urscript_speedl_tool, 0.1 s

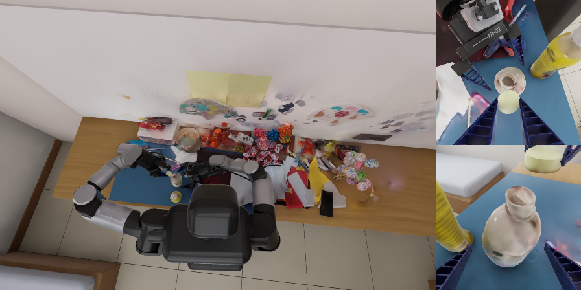R -254 1191 200, -89 38 -26, -30 -4 95, 103. L -303 1087 218, 50 83 -24, -34 -7 -94, 31. Camera 1244, -1 94 34, 100 1 0

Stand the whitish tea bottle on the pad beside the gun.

speedl(in_tool([0.000, 0.000, 0.000, 0.00, 0.00, 0.00]), a=5) # right
rq_move(0) # right
speedl(in_tool([0.035, 0.002, 0.044, 0.00, 0.04, -0.01]), a=5) # left
rq_move(183) # left
